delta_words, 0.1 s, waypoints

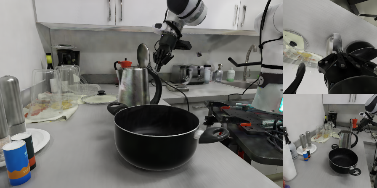R 70 70 755, -34 92 -18, 54 4 -84, 0. Camera 282, 0 23 97, 100 0 0

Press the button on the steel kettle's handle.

R right 6 up 10 away 2 tipnear 1 close 1
